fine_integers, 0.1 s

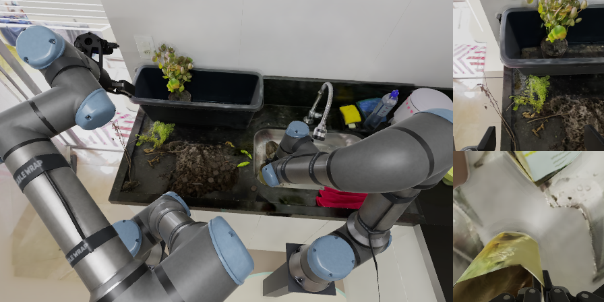R 360 -186 -20, -16 14 -98, -74 -68 3, 6. L 372 359 443, 50 2 -86, -2 -100 -3, 88. Camera -159 -3 993, 54 3 -84, 7 -100 1
35956,-18577,-2044,-28017,12355,3183,628,37195,35857,44275,-30085,378,-8116,8759

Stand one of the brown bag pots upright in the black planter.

36175,-18438,-1398,-27993,12326,3134,19,37196,35857,44276,-30085,378,-8117,8760
